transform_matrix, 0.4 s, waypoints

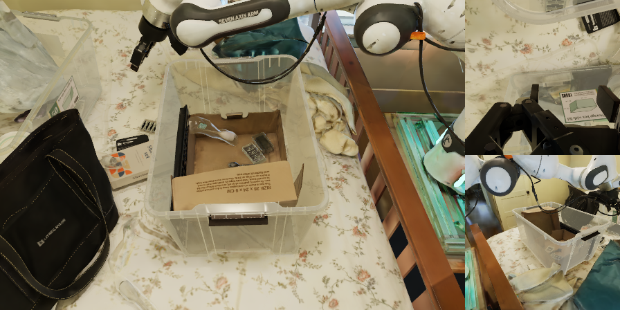R 891 -213 275, 47 -11 -87, 23 97 0, 66. Camera 601 669 908, 2 -65 -76, -100 -3 0
matrix: -0.850 0.233 0.472 0.891 0.206 0.972 -0.109 -0.213 -0.485 0.004 -0.875 0.275; gripper: 0.066

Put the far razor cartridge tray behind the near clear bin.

matrix: -0.885 0.234 0.404 0.859 0.213 0.972 -0.096 -0.205 -0.415 0.001 -0.910 0.333; gripper: 0.088
